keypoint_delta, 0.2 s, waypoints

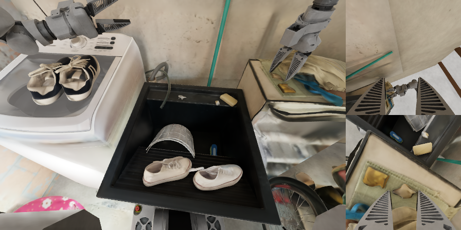R 470 361 532, 6 100 2, -43 1 90, 68. L -179 144 605, 92 -12 37, 1 -94 -35, 80. Base. Head 0 51. Camera 546, 0 77 64, 100 1 0

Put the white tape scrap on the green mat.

R491481498495501504499500496 L500501500500495499500504502 B500500500 E500499
